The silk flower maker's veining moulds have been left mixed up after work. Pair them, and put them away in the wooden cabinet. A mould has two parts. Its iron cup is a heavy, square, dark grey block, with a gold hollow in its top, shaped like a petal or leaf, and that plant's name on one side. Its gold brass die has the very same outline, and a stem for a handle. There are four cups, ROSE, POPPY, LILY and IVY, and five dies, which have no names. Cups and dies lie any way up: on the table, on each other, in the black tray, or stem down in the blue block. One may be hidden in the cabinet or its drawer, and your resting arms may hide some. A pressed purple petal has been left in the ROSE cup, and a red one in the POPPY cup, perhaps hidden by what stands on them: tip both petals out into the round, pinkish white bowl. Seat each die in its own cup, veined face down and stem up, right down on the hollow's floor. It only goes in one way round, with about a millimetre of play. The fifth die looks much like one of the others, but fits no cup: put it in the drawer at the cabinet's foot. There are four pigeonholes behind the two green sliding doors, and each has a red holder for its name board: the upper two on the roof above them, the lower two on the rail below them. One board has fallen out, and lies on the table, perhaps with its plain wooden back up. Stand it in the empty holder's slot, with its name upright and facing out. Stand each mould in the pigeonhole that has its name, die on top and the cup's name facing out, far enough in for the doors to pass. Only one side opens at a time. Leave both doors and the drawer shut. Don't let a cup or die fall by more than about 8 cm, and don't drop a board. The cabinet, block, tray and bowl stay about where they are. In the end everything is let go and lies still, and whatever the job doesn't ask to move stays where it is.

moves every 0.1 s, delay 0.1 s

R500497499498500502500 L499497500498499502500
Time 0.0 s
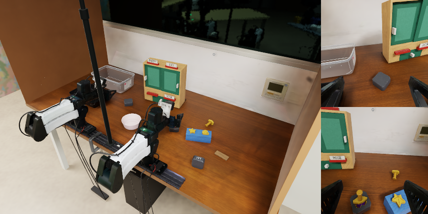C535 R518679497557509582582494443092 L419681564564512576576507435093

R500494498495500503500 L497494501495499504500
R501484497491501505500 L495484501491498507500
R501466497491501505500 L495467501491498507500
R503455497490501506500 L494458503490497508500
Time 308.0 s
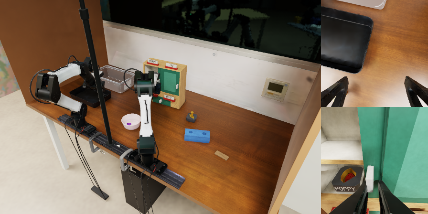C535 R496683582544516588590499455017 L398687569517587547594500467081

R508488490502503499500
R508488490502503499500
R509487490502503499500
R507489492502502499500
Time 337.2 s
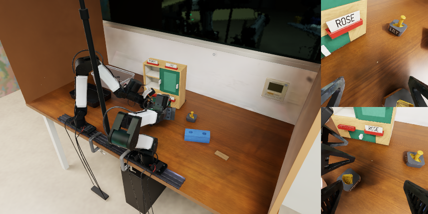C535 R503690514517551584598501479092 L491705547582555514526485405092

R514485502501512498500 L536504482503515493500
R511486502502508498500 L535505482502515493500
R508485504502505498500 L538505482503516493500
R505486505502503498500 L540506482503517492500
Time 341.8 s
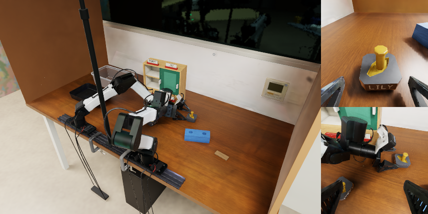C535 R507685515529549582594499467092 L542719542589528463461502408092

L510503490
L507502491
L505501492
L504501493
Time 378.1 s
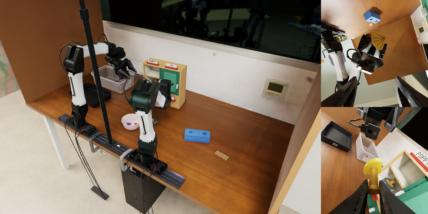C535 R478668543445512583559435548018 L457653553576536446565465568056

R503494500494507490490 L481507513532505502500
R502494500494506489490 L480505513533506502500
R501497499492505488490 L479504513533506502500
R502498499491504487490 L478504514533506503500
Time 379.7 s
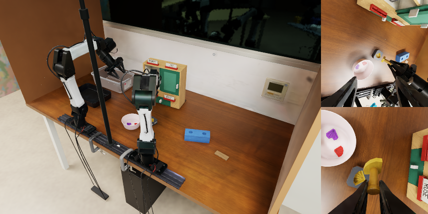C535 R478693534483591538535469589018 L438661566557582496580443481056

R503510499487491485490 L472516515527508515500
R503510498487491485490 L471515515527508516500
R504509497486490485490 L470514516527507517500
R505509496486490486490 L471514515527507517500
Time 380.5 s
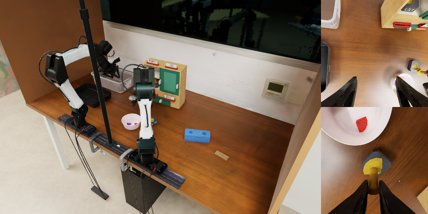C535 R480701528506600502512497599018 L427667573540588527583478449056

R506506501494494495490 L480506509514503513500
R504504503496496497490 L484505507510502510500
R503503505498498499490 L487504505507501508500
R503504506497499500490 L489504504506500507500
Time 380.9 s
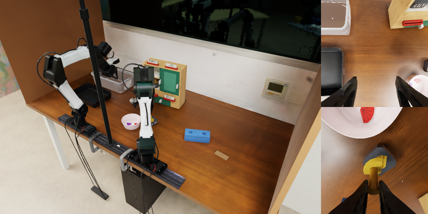C535 R482704529512599495507504600018 L424668575534587535582491444056

R503505505497499500490 L490504503506500506500
R504505505497499501490 L490504503506499505500
R504505505 L490504503505499505500
R504503503 L491503502505499505500
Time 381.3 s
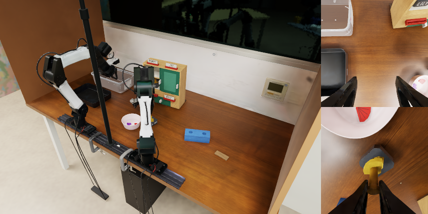C535 R482706530513599493505507600018 L423669576532587537582495443056

R504501502 L492503502504499504500
R504500501 L492503502504499504500
R503500501 L492503502504499503500
R503500501 L493502502503499503500
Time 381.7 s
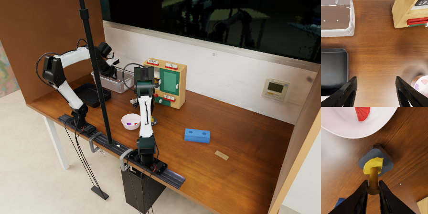C535 R482706531513599492505507600018 L422669576530587539582497443056

R503500501 L496501501
R502500501 L498501501
hold
hold
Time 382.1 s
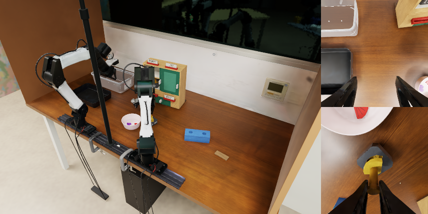C535 R484706531513599492505507600018 L421669576528587541582500443056

hold
hold
R500503499498500500490
R500506498497499500490
R500506498
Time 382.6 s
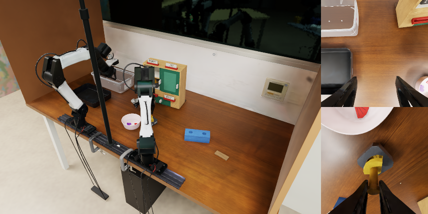C535 R484707531513599491505509599018 L421669576528587541582501443056

R500505498
R500505498498500500490
R500507498
R500508498497500500490
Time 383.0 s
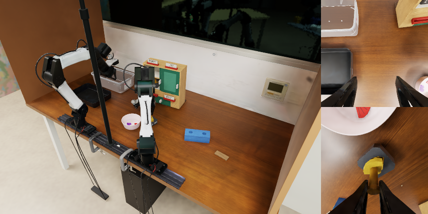C535 R484708531513598489504511599018 L421669576528587541582501443056

R500507498
R500506498498500500490
R500503498
R500503499
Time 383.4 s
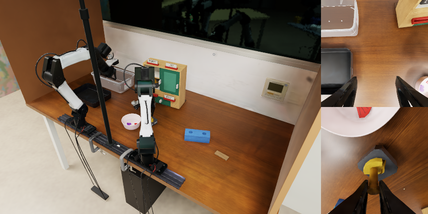C535 R484710530513598486504513599018 L421669576528587541582501443056

R500503499
R500503499
R500503499
R500503499
R500503498
R500503498
R500502498
R500502498
R500502498
R500502498
R500502499
R502503499500505499490
R503503500501510499490
R505504501500505500490
R508505500498498501490
R509505501497491501490
R510505503497487501490
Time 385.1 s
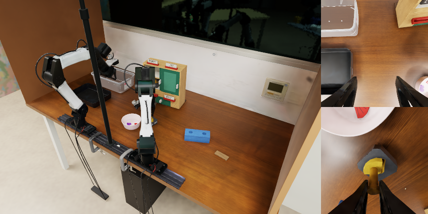C535 R484710530511598486506513599018 L421669576528587541582501443056

R512505504498494499490
R512505504499503498490
R511505504500510496490
R511504504501514495490
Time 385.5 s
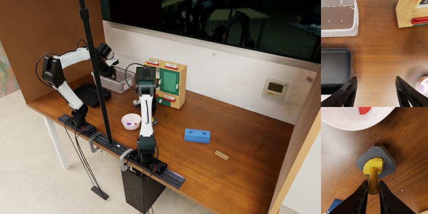C535 R485710531509598485501515599018 L421669576528587541582501443056

R512505504501507496490
R512505504500499497490
R511502503499492497490
R511503502499488498490
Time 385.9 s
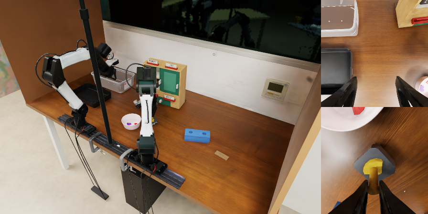C535 R486712532508598484505516599018 L421669576528587541582501443056

R508505501499494496490
R505507499499501495490
R505507499499504495490
R502506498500503495490
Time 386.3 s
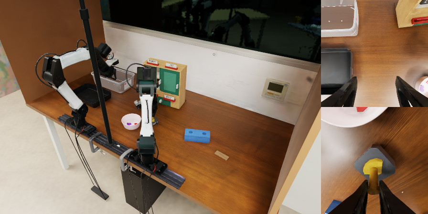C535 R486712532508598484500516599018 L421669576528587541582501443056

R499506498500503495490
R496506496499503495490
R497506496499503495490
R497506496499502495490
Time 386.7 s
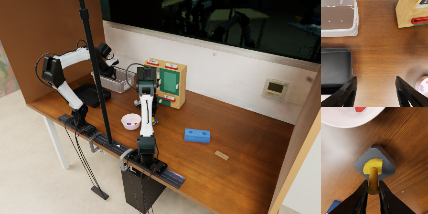C535 R486712532509598484502516599018 L421669576528587541582501443056

R497505496499502496490
R497506496499502497490
R498506496499501497490
R498505496
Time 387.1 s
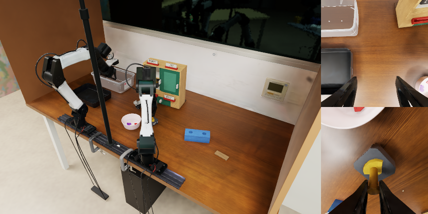C535 R486712532511598484503516599018 L421669576528587541582501443056

R498505496
R498505496
R498504496
R499503496
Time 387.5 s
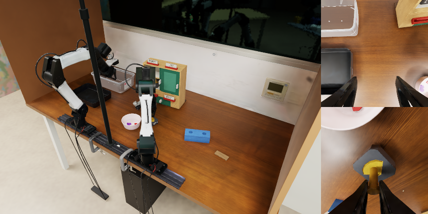C535 R486712532513598484503515599018 L421669576528587541582501443056

R499503496
R499502497
R499502497
R499502497
R499502497
R499501497
R500501498
R500501498
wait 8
R500501499501500500490
R500501498502500499490
R499501496502500498490
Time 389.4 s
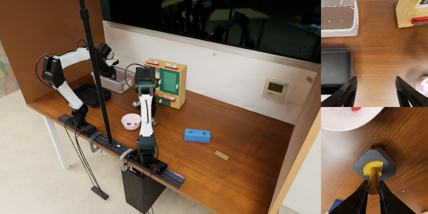C535 R486713532514598485504514599018 L421669576528587541582501443056

R499501496503500497490
R500501496503500497490
R500501496502500497490
R500501497502500497490
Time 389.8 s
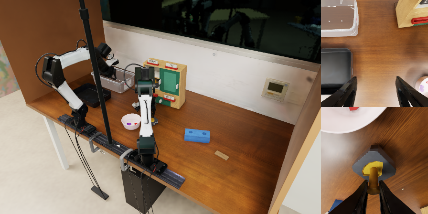C535 R485713531518598489504510599018 L421669576528587541582501443056

R500501497503499497490
R500501497503499497490
R500501497503499497490
R501501497503500497490
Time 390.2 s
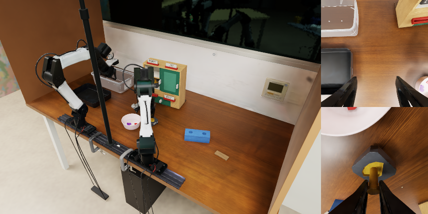C535 R485713531522597493504506600018 L421669576528587541582501443056

R501501497503500498490
R501501497503500498490
R501501497503499497490
R501501498503499497490
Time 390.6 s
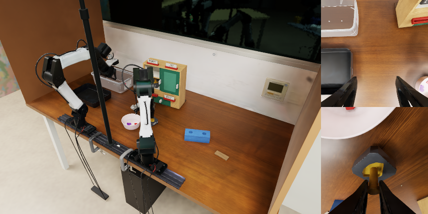C535 R485713531525597498504501600018 L421669576528587541582501443056

R501501498503499497490
R501501498
R502501498
R502501498
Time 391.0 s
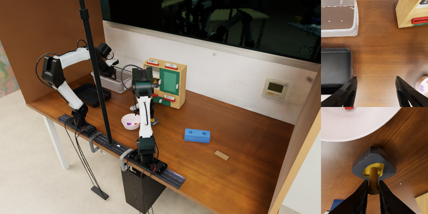C535 R485713530527596500504498600018 L421669576528587541582501443056

R501501498
R501501498499500500519
R501502498499500500519
R498489499499500500515
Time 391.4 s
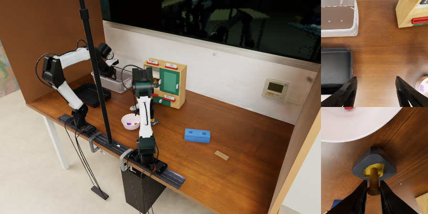C535 R485715529527596499504500600028 L421669576528587541582501443056

R494469506503499501500
R493464510508502507506
R493465514513505513506
R495466514516507518511
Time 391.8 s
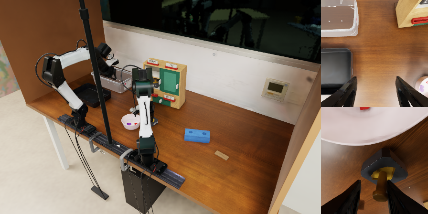C535 R484714527526596494505505600040 L421669576528587541582501443056

R498469511517509521508
R500476505516509523511
R500481502516508524508
R501483500515508524512
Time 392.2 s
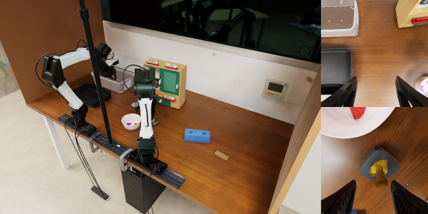C535 R485711527507600504517495598055 L421669576528587541582501443056

R501482499515507524508
R501483500516506523510
R501483501517505522507
R502483501516504520510
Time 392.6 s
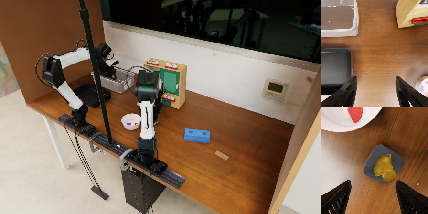C535 R487713524486598514531491594070 L421669576528587541582501443056

R503484502516503520507
R503484503517503519510
R504484502517503519507
R504484502517504519510
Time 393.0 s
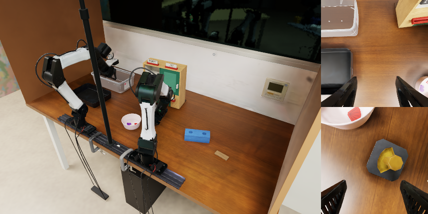C535 R489715521469592525543490590083 L421669576528587541582501443056

R505485503518504519507
R506486504519504520500
R506487503519505520500
R505490503519505521500
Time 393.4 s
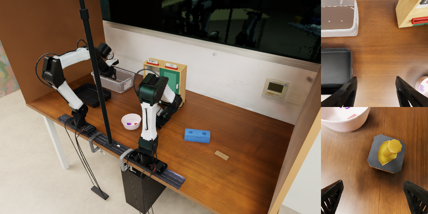C535 R492716518455580539554489584091 L421669576528587541582501443056

R503492502517505521500
R501488505514502515500
R502486507515502514500
R504487508516503513500
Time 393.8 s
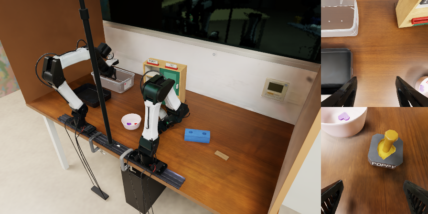C535 R493718517444566550562493578091 L421669576528587541582501443056

R504489506513503510500
R503488506512503510500
R505487508513504511500
R505489508512505512500
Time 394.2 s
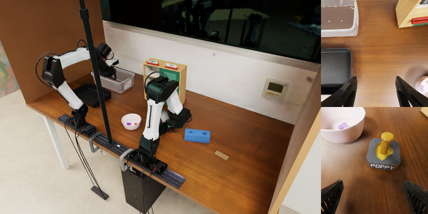C535 R493719517440555558566495575091 L421669576528587541582501443056

R504488507511505512500
R504487508510504511500
R504487508510504511500
R504487508509504509500
